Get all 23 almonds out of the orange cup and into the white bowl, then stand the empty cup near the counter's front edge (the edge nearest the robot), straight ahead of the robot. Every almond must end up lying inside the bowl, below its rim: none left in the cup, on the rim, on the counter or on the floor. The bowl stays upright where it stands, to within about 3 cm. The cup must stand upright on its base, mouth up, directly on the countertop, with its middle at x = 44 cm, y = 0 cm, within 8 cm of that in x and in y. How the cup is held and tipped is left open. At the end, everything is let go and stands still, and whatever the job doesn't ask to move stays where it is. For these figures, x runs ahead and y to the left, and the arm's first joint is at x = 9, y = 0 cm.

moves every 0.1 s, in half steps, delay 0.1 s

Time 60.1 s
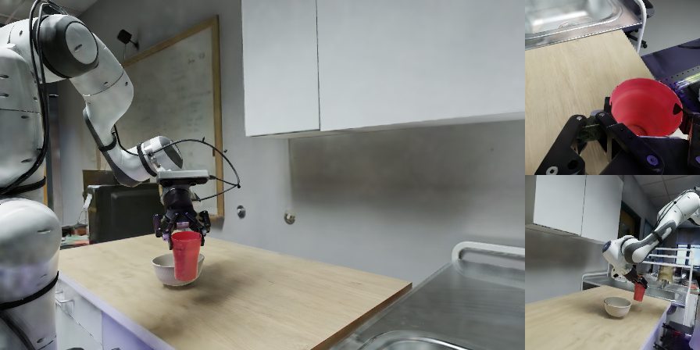C501 R454549454532559426408500460073e399444409

R499544504489504495490
R498538503493502496490
R498532503
R495528504
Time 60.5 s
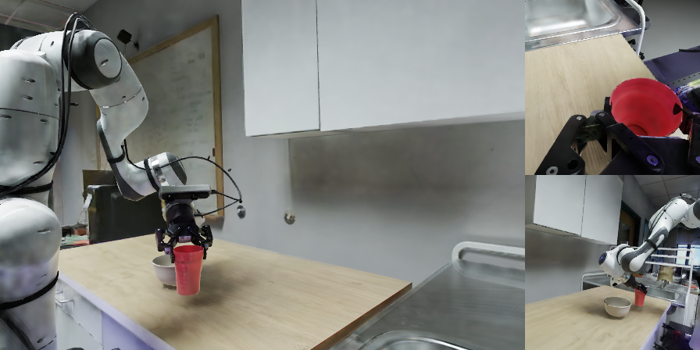C501 R455556453533553422408498461073e406447416

R495526504
R497526505499502497490
R497526505
R497528505
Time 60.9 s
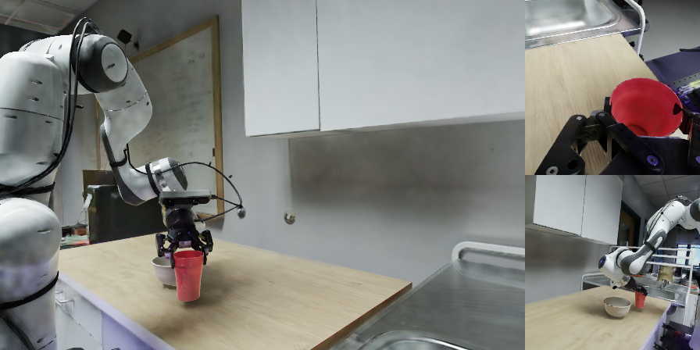C501 R455559452533551421408498461073e408448418

R497526505499500497490
R497522508
R497518508
R496514509
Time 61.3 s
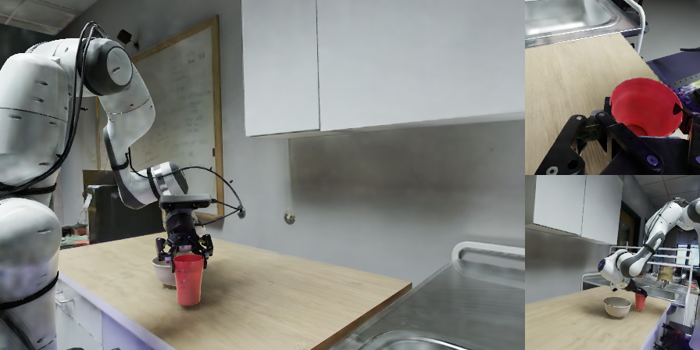C501 R456561452533550420408498461073e410449420

R496510509
R495508511
R495508511
R495508508
